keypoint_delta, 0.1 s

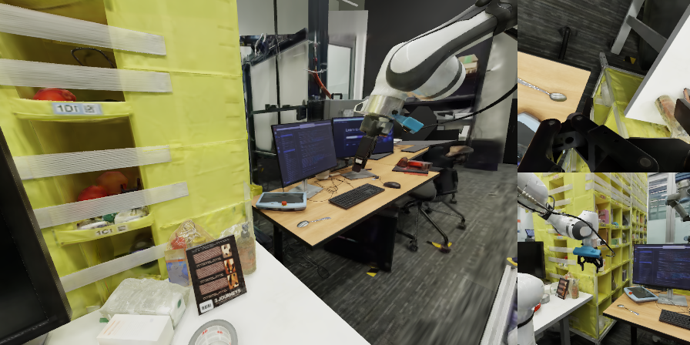R 300 173 578, -28 96 4, -58 -13 -81, 87. Camera 490, -2 27 96, 100 6 0

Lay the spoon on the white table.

R469544595496497506551514476
